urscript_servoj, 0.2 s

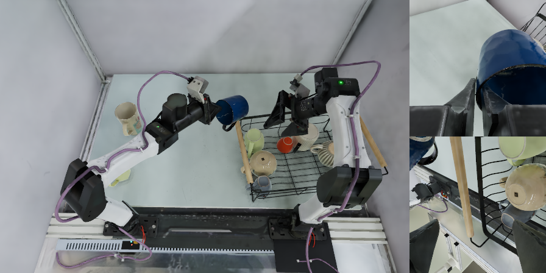R joints -3 91 99 -87 -42 3, 268 -206 270, 18 66 -73, 3 -75 -66, 85. L joints -39 84 64 10 7 -15, 349 -15 277, 68 -71 -17, -65 -70 29, 5. Camera -174 -3 966, 51 4 -86, 2 -100 -3
servoj([-0.0566, 1.5857, 1.7202, -1.5191, -0.7281, 0.0489]) # right
rq_move(0) # right
servoj([-0.6857, 1.4700, 1.1117, 0.1710, 0.1197, -0.2669]) # left
rq_move(239) # left

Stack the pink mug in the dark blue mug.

servoj([-0.0919, 1.5947, 1.6629, -1.5639, -0.5817, -0.1447]) # right
servoj([-0.6366, 1.5772, 1.3379, -0.0190, 0.0325, -0.3048]) # left
rq_move(255) # left
